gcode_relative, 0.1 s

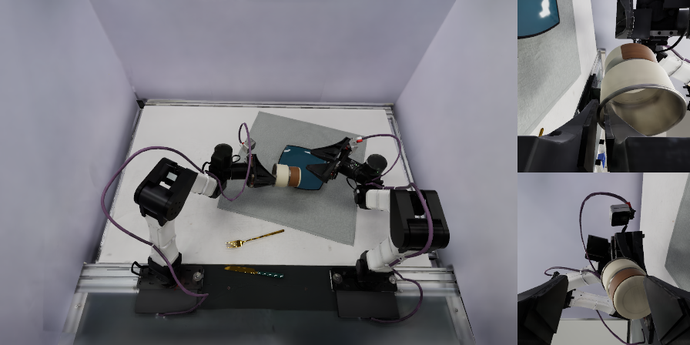R 333 -144 201, 55 83 0, 1 -1 -100, 81. L 294 -20 134, 13 -98 -15, -6 -15 99, 5. Camera -178 33 962, 52 0 -86, 1 -100 1

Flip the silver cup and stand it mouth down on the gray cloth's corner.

T1 G91 G1 X0.0 Y0.0 Z0.0 A0.0 B0.0 C0.0 S81.6
T2 G91 G1 X-1.3 Y-0.1 Z2.0 A0.0 B0.0 C0.0 S0.0
